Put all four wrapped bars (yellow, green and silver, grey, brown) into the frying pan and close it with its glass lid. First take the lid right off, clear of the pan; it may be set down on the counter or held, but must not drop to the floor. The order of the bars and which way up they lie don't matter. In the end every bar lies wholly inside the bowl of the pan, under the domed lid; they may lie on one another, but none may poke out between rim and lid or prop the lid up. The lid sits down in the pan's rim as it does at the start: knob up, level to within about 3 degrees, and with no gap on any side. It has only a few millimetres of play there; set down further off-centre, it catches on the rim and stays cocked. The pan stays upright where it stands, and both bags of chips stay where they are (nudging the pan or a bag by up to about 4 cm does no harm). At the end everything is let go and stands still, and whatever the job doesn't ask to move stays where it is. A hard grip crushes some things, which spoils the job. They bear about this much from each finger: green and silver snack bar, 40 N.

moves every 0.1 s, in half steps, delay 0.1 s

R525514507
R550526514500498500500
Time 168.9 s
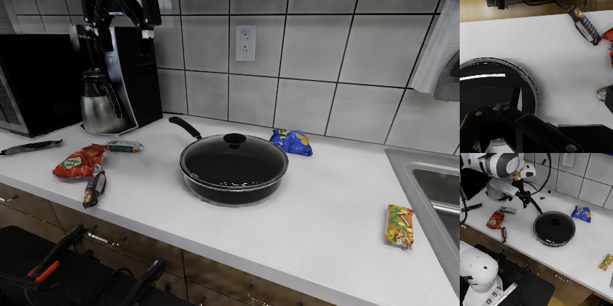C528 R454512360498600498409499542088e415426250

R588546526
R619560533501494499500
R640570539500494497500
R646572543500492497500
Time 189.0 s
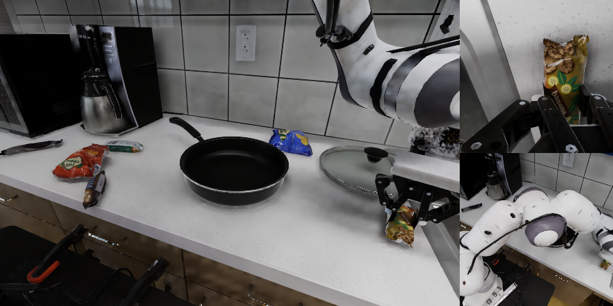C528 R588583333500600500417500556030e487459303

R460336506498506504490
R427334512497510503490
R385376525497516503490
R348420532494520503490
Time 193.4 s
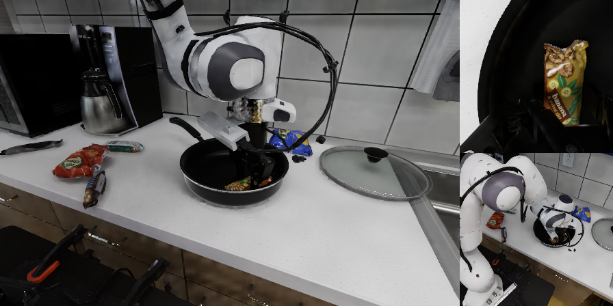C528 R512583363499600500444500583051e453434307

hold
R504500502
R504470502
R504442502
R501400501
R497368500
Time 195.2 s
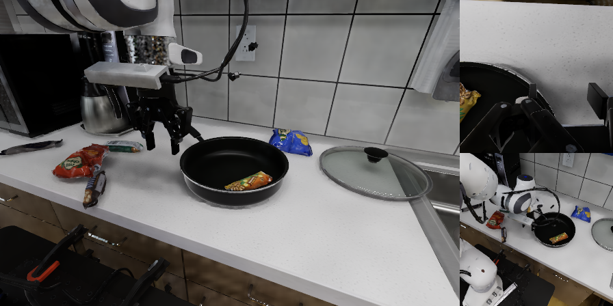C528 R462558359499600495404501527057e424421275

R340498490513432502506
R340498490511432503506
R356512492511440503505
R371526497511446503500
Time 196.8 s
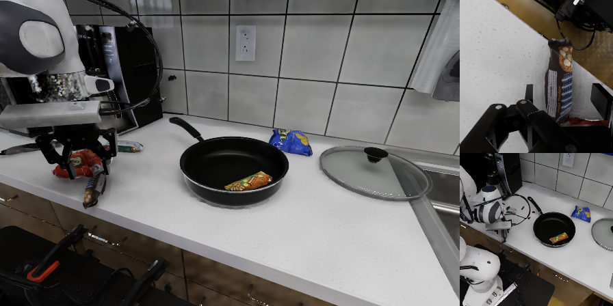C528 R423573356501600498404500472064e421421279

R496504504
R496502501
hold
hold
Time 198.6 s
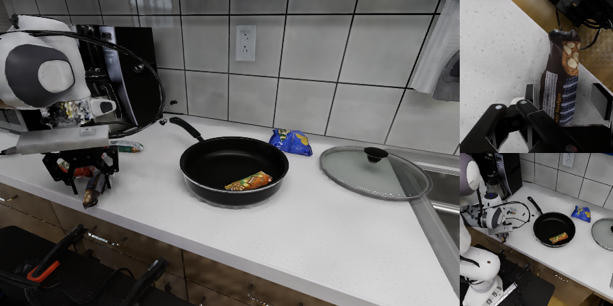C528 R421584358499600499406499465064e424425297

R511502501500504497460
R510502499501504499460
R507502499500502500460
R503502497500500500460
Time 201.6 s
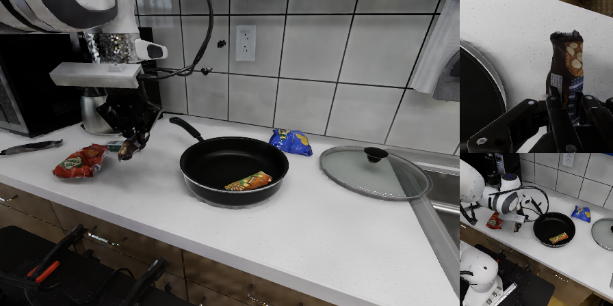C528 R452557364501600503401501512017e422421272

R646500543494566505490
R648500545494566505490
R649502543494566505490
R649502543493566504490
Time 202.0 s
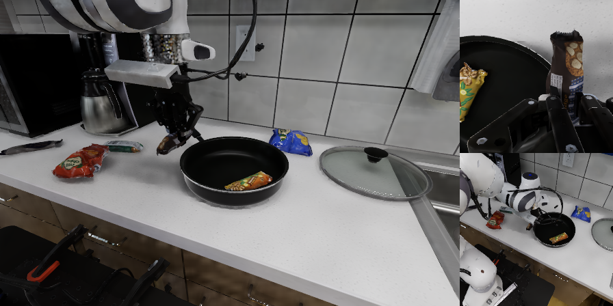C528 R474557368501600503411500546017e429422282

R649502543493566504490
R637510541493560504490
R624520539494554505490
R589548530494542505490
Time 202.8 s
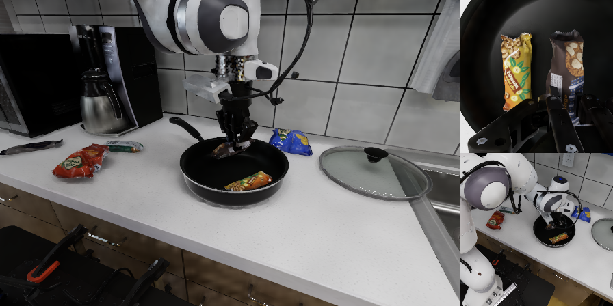C528 R505567375501600499443501582017e445429302

R497584511
R497566511
R494552511
R497528511
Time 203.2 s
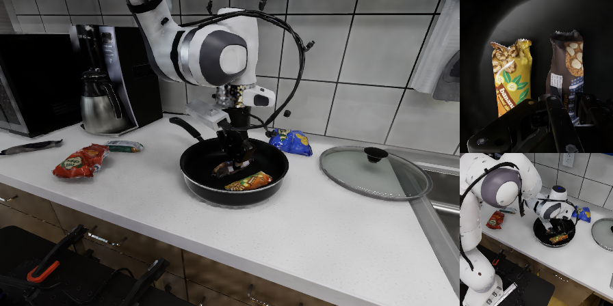C528 R505580374501600499444502583017e450434309

R498510513
R499500514
R499494514
R499494514503502503526
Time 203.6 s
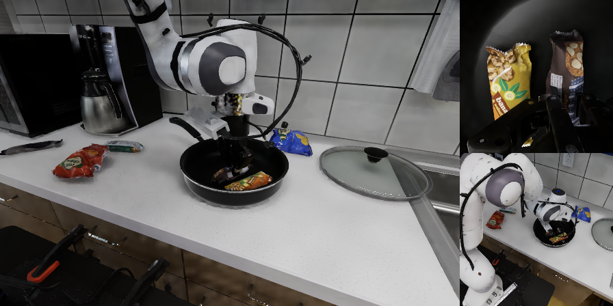C528 R504583374501600499444502583017e451436311

R499496511503500503526
R498498507501498501525
R499500501500498503516
R499502499499498501506
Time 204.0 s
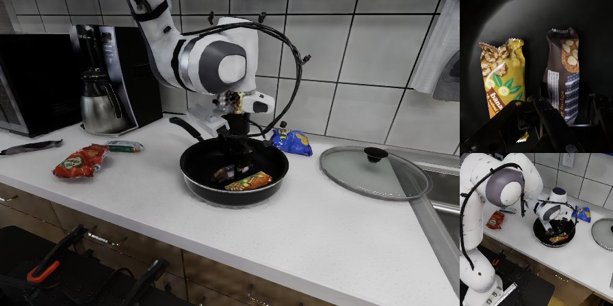C528 R504582376500600500445500584040e451436312

hold
hold
hold
hold
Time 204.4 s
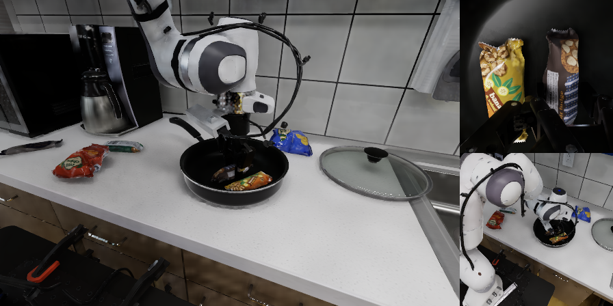C528 R504583376500600500445500583043e451436312

hold
hold
hold
hold
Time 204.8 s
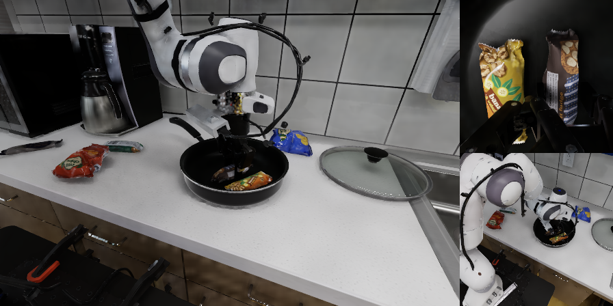C528 R504583376499600500444500583043e451436312

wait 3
R500470500
R500440500
R496396501
R492360500
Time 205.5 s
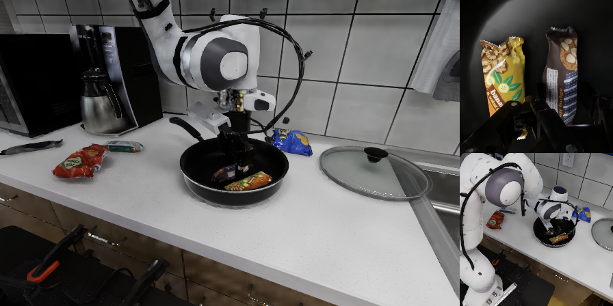C528 R505580376499600499444500583043e450435311

R456356508501508499500
R421366517503514497500
R382412528503522497505
R357456532503528497505
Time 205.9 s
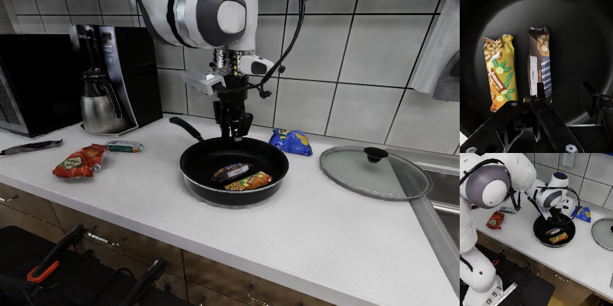C528 R500561381498600501447498585043e443429302

R344488533503530497507
R347502533503532497500
R354504538504532496505
R359502541506532495500
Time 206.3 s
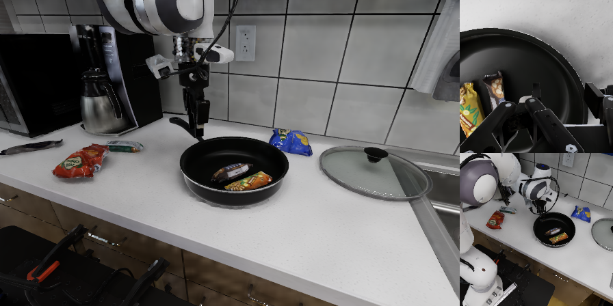C528 R476559389497600501459498591051e436426300

R362500544507534493505
R363498545507534493500
R363500545509534492505
R363502548509534492500
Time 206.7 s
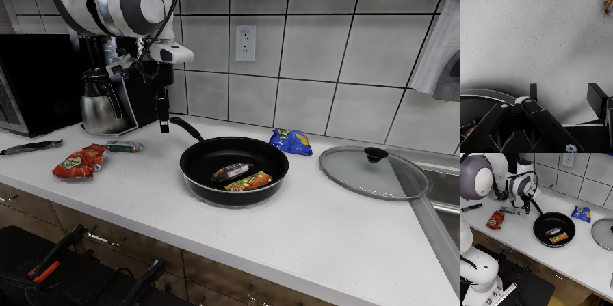C528 R453559397497600502474497596057e431426301

R366504551509532495506
R367508555509532495500
R378510559509530495506
R386512559507530496500
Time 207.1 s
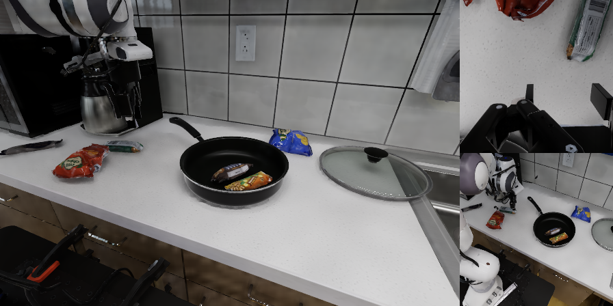C528 R431559403500600504488496599063e427427303

R409522555507526496500
R431530549506520497500
R464554541506514497500
R485572535506510497500
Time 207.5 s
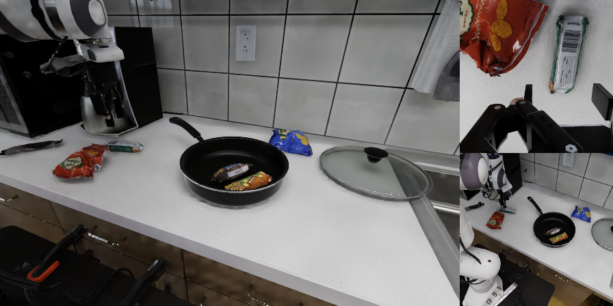C528 R416561408502600505499495600066e424429309

R500578527507508499500
R504574523506506500500
R505548520506504500500
R502524517506502497500
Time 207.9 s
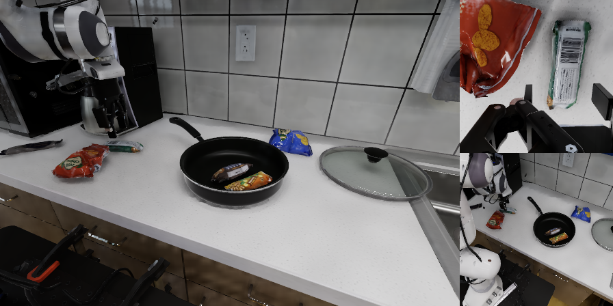C528 R416572410502600505502495600066e424433316

R499506517506502497500
R499498514507502499500
R497498511507502499500
R498500510507502499500
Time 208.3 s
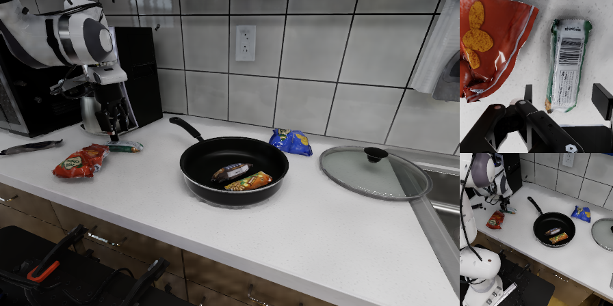C528 R416574412502600505501495600066e424434318

R500500506
hold
R500504497
R499504496
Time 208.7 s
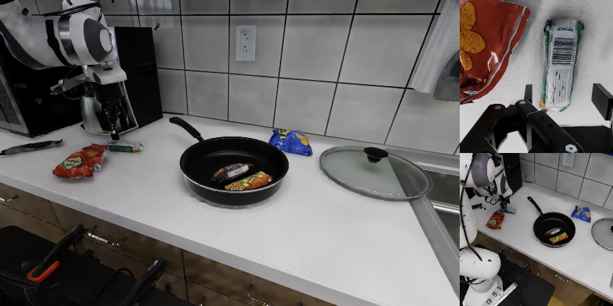C528 R416573413503600508502492600066e424434318

R500502494
R499500496
hold
hold
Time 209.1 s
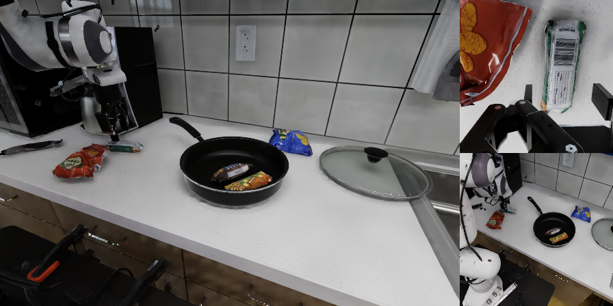C528 R416574413503600508502492600066e424435319

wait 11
R501514504503502503500
R502530511507502507500
R504550513507502507500
R505568512504502507500
R504570510501500507500
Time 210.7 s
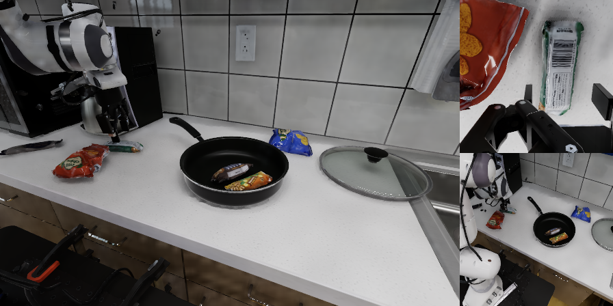C528 R416576413501599511503489599066e425435319

R504564513
R504546513
R503530516
R503518516
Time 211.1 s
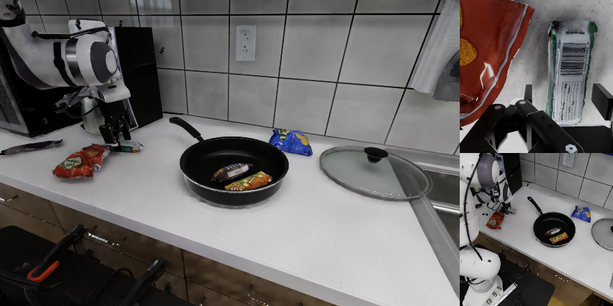C528 R416583413500599512504488599066e426438324

R505512517
R505512517500498500472
R503512516500498500472
R504514513499498501475
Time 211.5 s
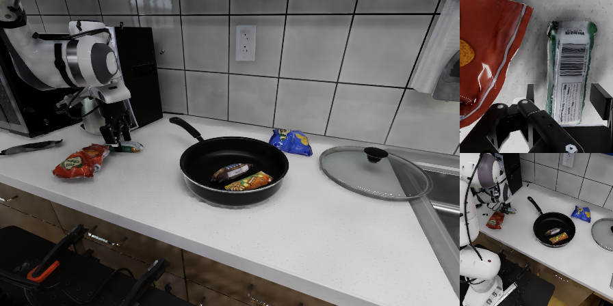C528 R416583413499599512504488599057e426439324

R504512510499500501486
R501510507
R500504503
hold
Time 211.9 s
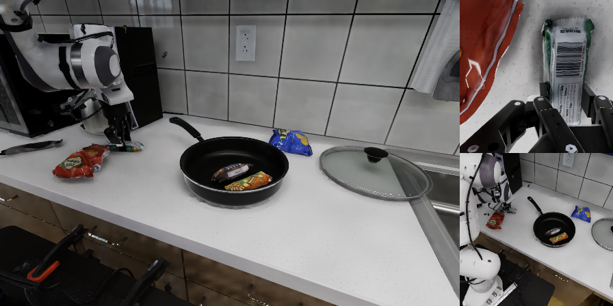C528 R416585415499599512503488599038e426440326

hold
R497496497
R497496497
R499496496
R499496496
R499496496500500500495
R499496496500500500495
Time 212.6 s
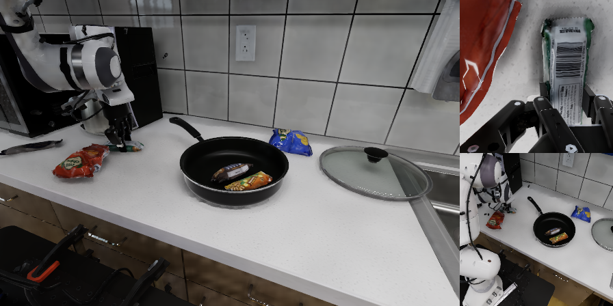C528 R416585415499599511504489599037e426440326

R499496496
R499496496
R499496496
R499496496
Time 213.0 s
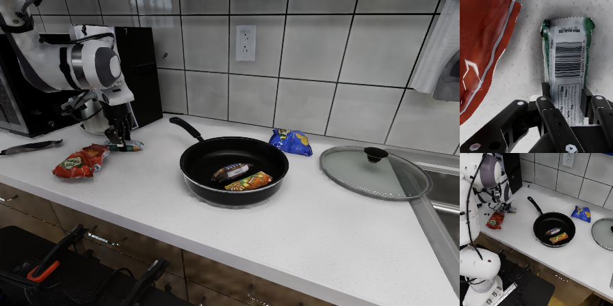C528 R416585415499599512504489599033e426440326

R500496497
R500496497
R502496496
R502498496
R502498496500500500467
R502500496500500500467
R501500499500500500468
hold
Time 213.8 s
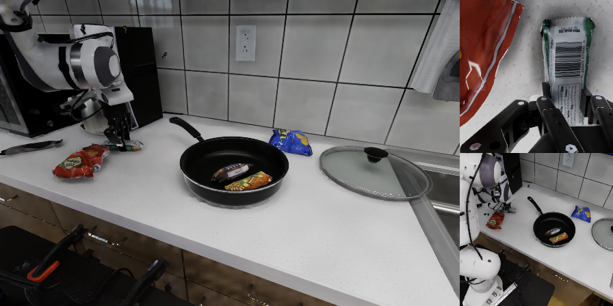C528 R416585415499599511504489599032e426440326

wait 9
R499474499
R497446494
R495410488
R493386480
R503380470497496500490
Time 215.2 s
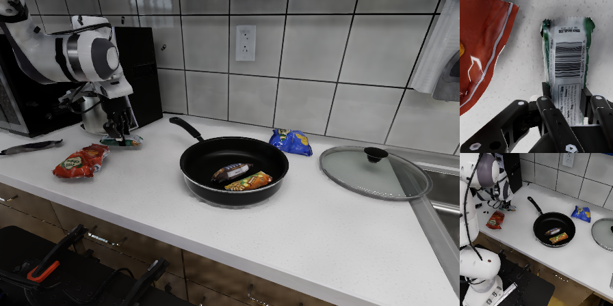C528 R416578416499599512504488599032e426437322

R516386464497494500490
R552414459496488498490
R579442456496484498490
R607468455494478500490
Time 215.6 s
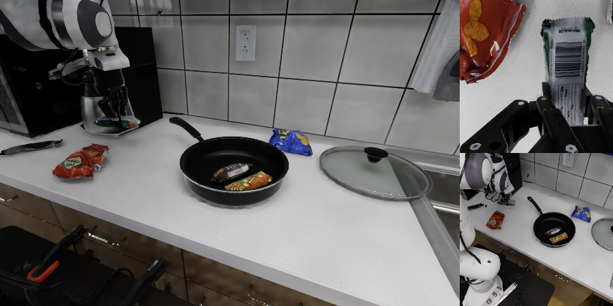C528 R419562413498599512500488599032e425430310

R623486454494474500490
R633494456493472498490
R635494456493470498490
R635494459494470500490
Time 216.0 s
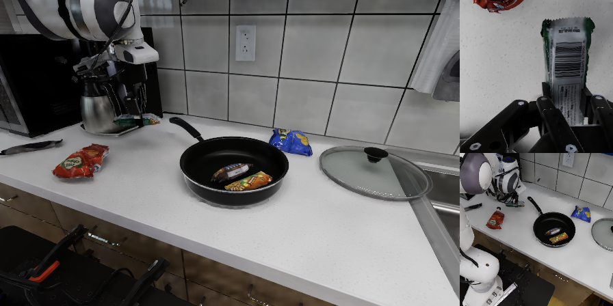C528 R438559407498599510487490599032e429428305

R634492460494470500490
R634492460494470500490
R635490462494468500490
R634490466494468500490
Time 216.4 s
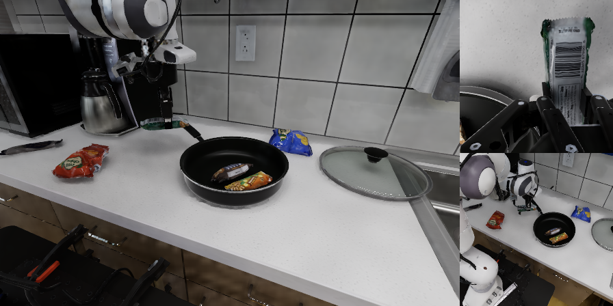C528 R460559400497600507472492596032e433427303

R638490470494468500490
R633492474494470500490
R633498477494470500490
R618516485494472500490
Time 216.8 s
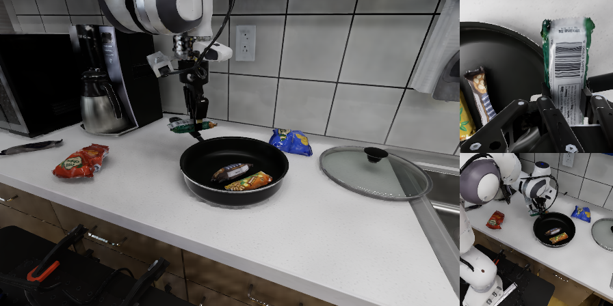C528 R481557393497600505457494590032e438427301

R608532492494476500490
R581560500494480500490
R559580506493486501490
R533596513494490500490
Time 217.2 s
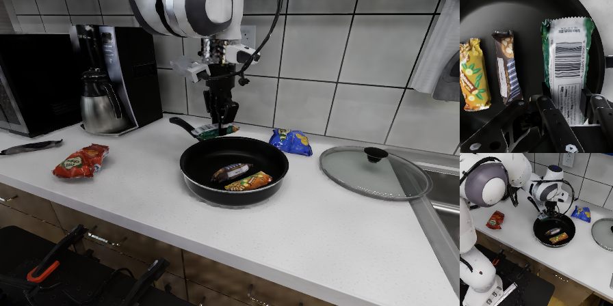C528 R495560389497600503447495585032e443429304

R519602521499494499490
R512602522
R509598519
R508582517
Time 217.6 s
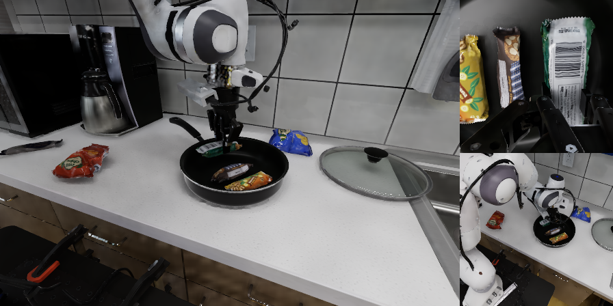C528 R497573388496600501445497583032e447434310

R506568516
R506544519
R506526519
R507516520
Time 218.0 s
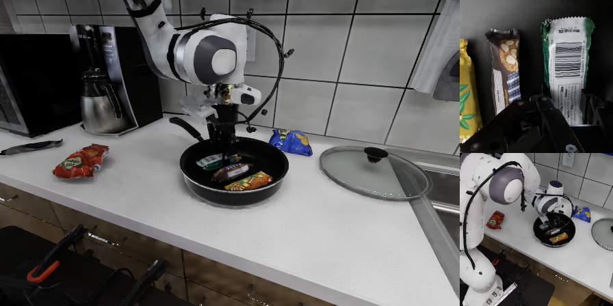C528 R496581388496600501444497583032e450437315

R507510520
R507510520501500499520
R507510520501500499520
R506512516501500499520
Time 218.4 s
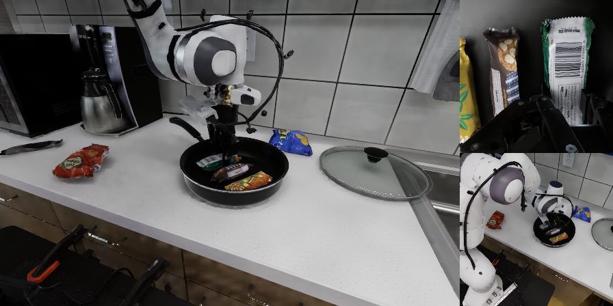C528 R497581388497600501444497583036e450438315

R505512512500500500511
R503510506
R503506503
hold
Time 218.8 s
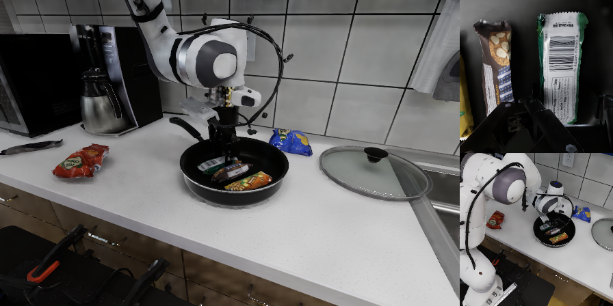C528 R497583390497600502444497583051e451439317

hold
R500496497
R499496496
R499496496
R499496496
R497496497
R497496497
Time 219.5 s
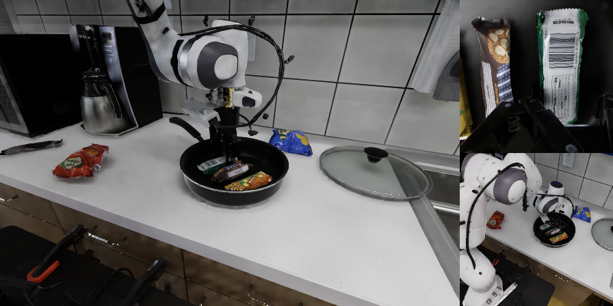C528 R498583391497600502444497583051e451439317

R497496497
R499496496
R499496496
R499496496
R499496496
R499496496
R499498496
R499498496
R497500494
R497500494
R497500494
R499500496
hold
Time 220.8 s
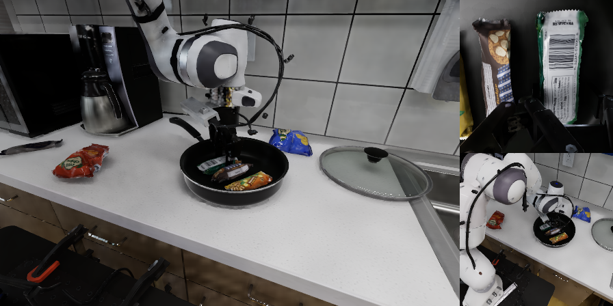C528 R497583390497600502444497583051e451439317

hold
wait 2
R500470500
R500442500
R499400501
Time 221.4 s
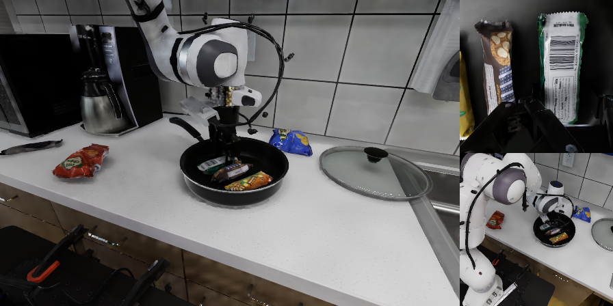C528 R497582390497600501444497583051e450438316

R496370501
R461368508
R427378512500500503500
R384422518497498505500
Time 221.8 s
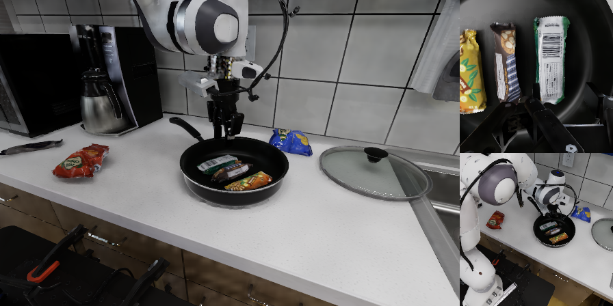C528 R496564390496600501444497583051e445432308

R356462522495498507500
R342492524495498507505
R340508526497498508505
R341510527495498510507
